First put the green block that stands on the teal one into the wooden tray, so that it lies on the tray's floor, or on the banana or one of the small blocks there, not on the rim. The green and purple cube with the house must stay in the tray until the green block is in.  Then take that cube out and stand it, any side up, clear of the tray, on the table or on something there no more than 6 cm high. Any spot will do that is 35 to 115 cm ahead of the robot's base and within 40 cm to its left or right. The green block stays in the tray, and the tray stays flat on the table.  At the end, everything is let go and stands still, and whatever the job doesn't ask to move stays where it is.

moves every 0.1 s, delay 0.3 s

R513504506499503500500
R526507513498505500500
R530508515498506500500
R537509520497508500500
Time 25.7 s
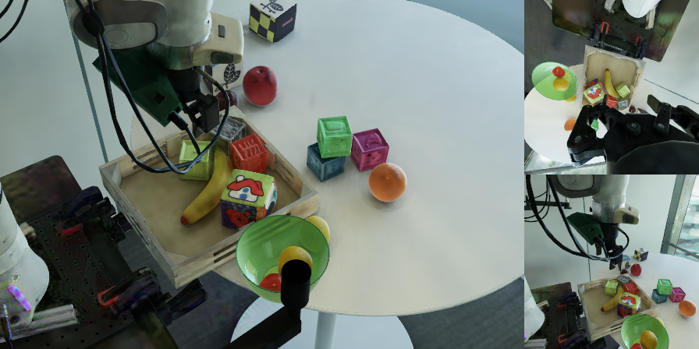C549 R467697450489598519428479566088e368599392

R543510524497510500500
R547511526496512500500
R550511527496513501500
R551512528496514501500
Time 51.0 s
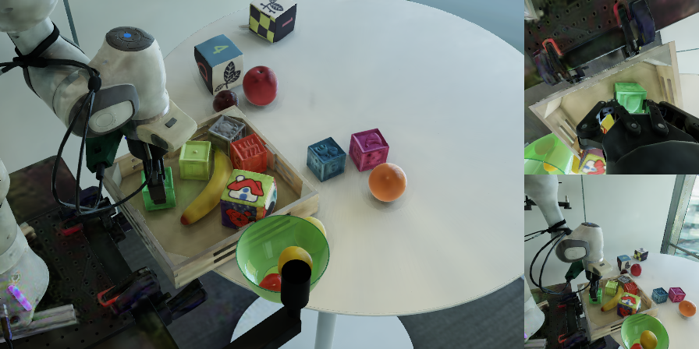C549 R452752459500600500482500598056e399594419

R506459503500499499515
R512439502500503499507
R519425501501506498500
R533436497501510497500
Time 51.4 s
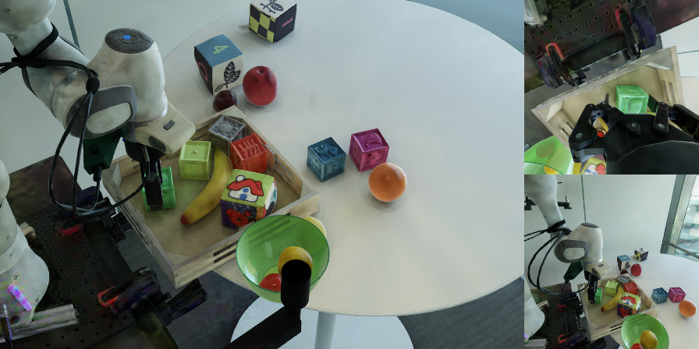C549 R450750458498600499482500598089e395593416

R543452493501513496500
R548470490499514497500
R551485487498515499500
R555494487497516500500
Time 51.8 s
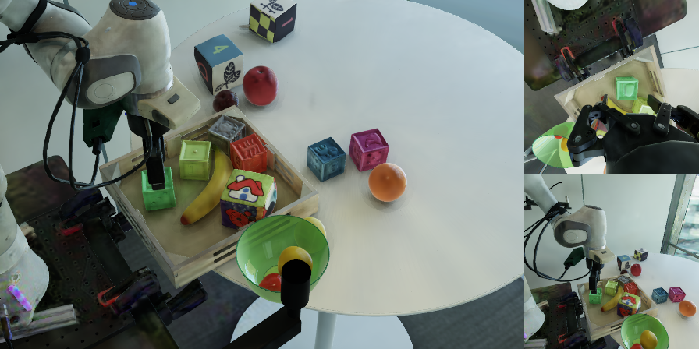C549 R456733457499600502489498599088e383594405

R558499487497516501500
R559502488496516501500
R557504490496514501500
R552504492497512501500
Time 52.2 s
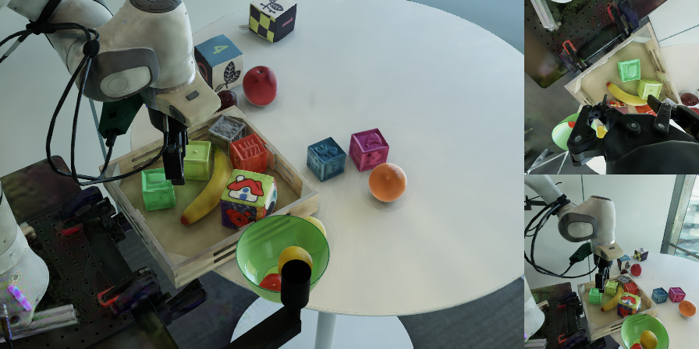C549 R468729453501600503504497600088e384594406

R545504494497510500500
R539503496498509500500
R534502498498507500500
R530501500499506500500
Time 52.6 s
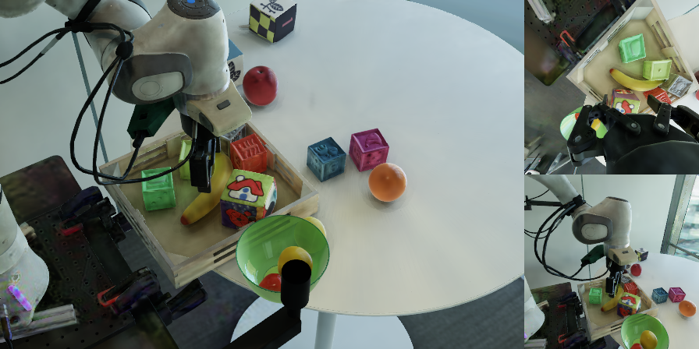C549 R481730449500600502516498599088e393593412

R527500500499505500500
R525500500499505500500
R523500500499504500500
R523499500499504500500
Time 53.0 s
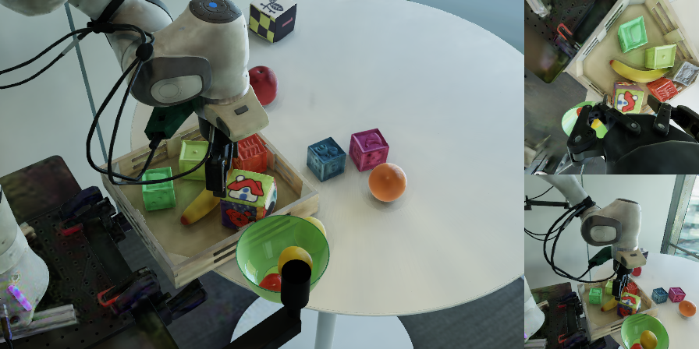C549 R485731448500600501520499598088e398593414

R522499500499504500500
R519499501499503500500
R516499501499503500500
R514499502
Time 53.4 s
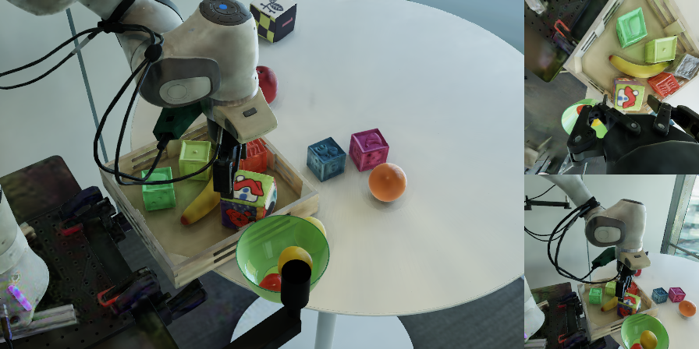C549 R488731447500600501522499597088e400593415

R513499502
R512499502
R512499502
R511499501
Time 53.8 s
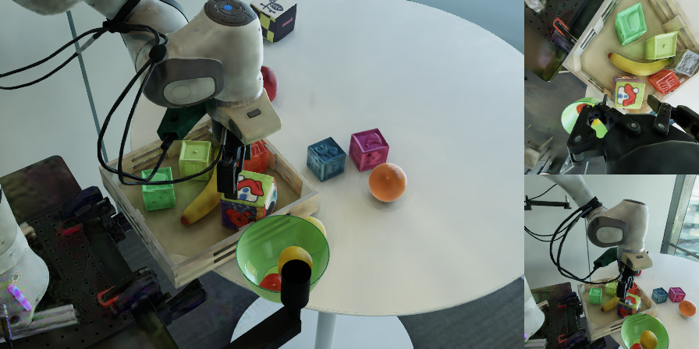C549 R489731447500600501523499597088e401594416

R507500501
R503500501
hold
R498500501
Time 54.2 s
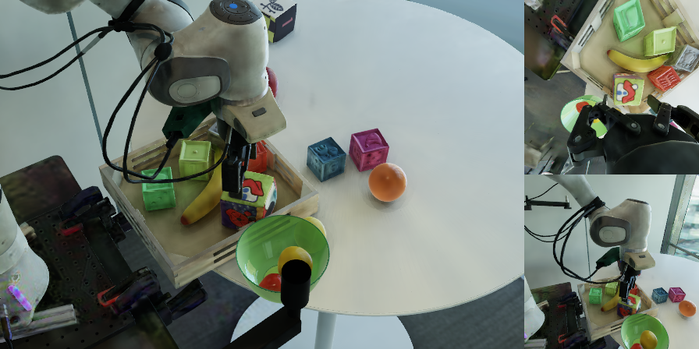C549 R492731447500600501525499597088e402594416

R498499501
hold
hold
hold
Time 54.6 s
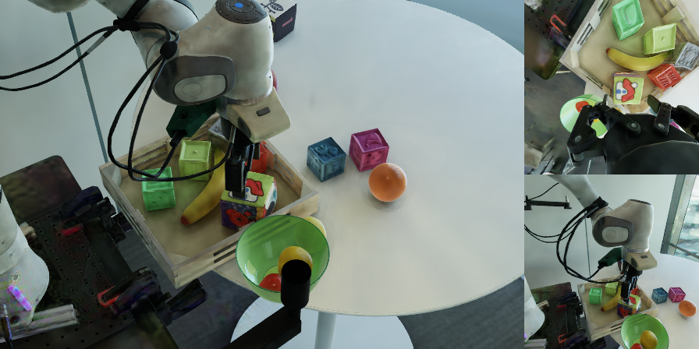C549 R493731448500600501525500597088e404594417

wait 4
R498508503
R496516507
R496524507
R499528506
R501529504
R503523503
